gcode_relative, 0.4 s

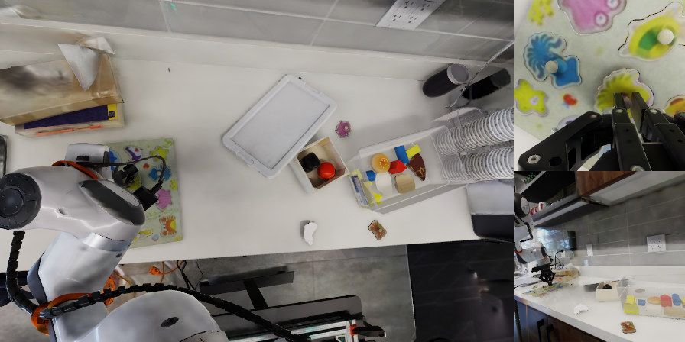R 536 434 32, 18 -5 -98, -65 74 -16, 11. Camera 454 200 700, 16 -17 -97, -4 -99 17

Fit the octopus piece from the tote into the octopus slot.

G91 G1 X-1.1 Y3.0 Z-0.3 A0.0 B0.0 C0.0 S0.0
